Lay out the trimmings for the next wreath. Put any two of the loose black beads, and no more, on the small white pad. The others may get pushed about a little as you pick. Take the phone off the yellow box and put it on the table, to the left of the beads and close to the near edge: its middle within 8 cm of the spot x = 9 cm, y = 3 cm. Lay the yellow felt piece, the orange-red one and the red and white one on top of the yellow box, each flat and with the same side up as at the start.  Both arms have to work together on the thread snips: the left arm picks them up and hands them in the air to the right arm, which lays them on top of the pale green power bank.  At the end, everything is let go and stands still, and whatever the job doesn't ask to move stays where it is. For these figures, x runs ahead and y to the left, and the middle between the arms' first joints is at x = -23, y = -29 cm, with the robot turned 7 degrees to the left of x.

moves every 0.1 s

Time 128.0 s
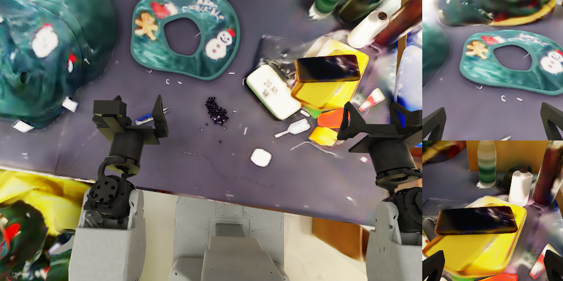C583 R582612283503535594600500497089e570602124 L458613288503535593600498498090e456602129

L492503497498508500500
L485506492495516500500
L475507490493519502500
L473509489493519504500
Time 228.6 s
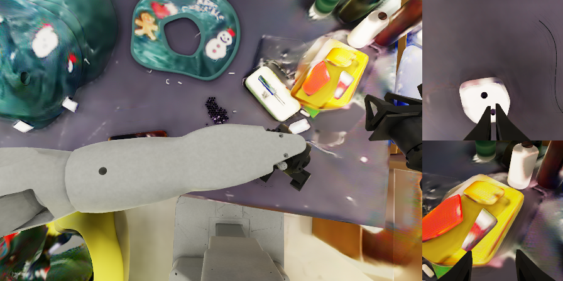C583 R589617288495556582600501506039e631587142 L528644257500600499440499420005e422581237

L502496512504500499497
L502497508
L501498504
L501498503
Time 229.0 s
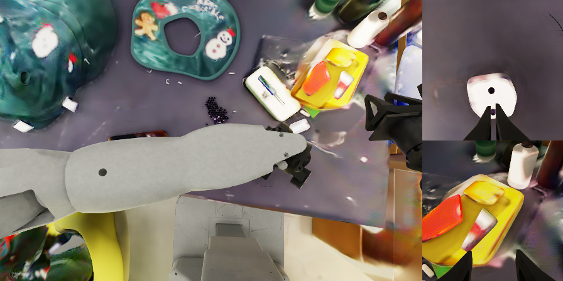C583 R589617288495556582600501506039e631587142 L528643258500600501440501420005e422581237

L501500502
L501500501
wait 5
L500500500500500500514
L500500500500500500513
L500500500500500500510
hold
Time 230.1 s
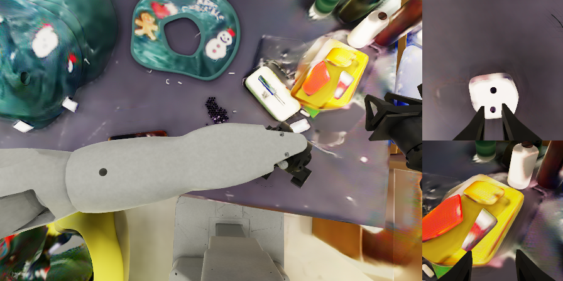C583 R589617288495556582600501506039e631587142 L528643259500600501440501420016e422581237

hold
hold
L500490500
L499480500
L496469502497500497500
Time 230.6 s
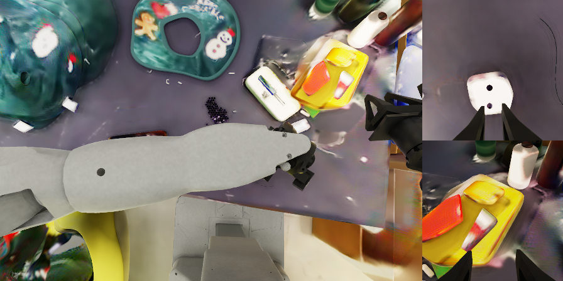C583 R589617288495556582600501506039e631587142 L529639258501600500439500421016e422580237

L493462508496500493500
L484465512494499491535
L478471511492499490535
L479476510492499489522
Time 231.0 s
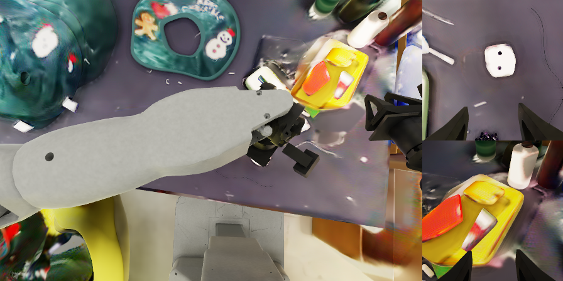C583 R589617288495556582600501506039e631587142 L525624264515598491440502420048e414577237

L480482505492500490500
L488493500495500495500e484492495
L494501497e492494501
L497502497
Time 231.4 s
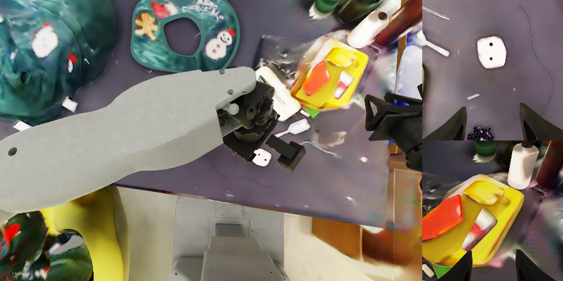C583 R589617288495556582600501506039e631587142 L520622264521597485440500420050e408575234

hold
L501498501
hold
hold
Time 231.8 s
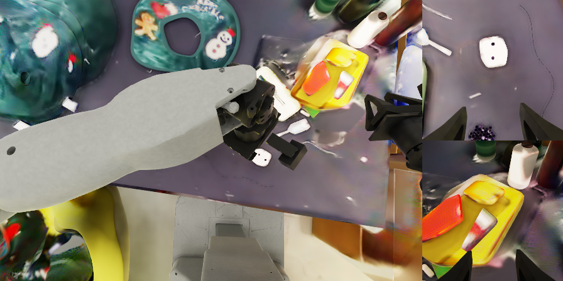C583 R589617288495556582600501506039e631587142 L520621265521597485440501420050e408575234

hold
hold
hold
hold
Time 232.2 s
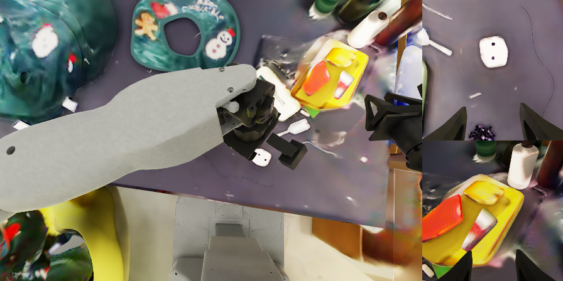C583 R589617288495556582600501506039e631587142 L520621265521597485440501420050e408575235

hold
hold
hold
hold
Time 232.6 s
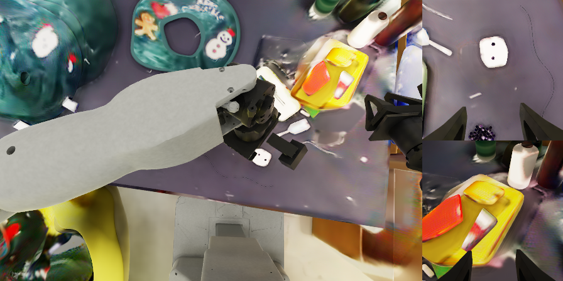C583 R589617288495556582600501506039e631587142 L520621265521597485440501420050e408575235

hold
hold
hold
hold
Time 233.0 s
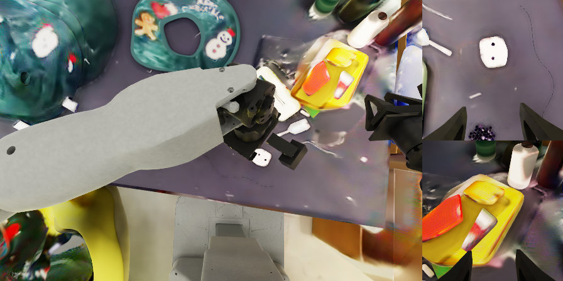C583 R589617288495556582600501506039e631587142 L520621265521597485440501420050e408575235

done
